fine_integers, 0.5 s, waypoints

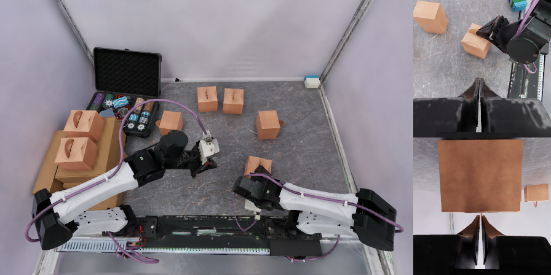R 205 -189 104, 66 -11 -74, 21 98 4, 4. L 164 -13 239, 20 -87 -46, -97 -22 0, 0. Camera -139 -8 952, 50 3 -87, 2 -100 -2
20450,-18879,10373,2712,23897,-467,410,16373,-1266,23938,17516,-13925,10687,0

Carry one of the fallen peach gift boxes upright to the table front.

20438,-20027,10060,2473,23608,-1248,3594,16313,-1206,23866,17609,-13831,10712,0
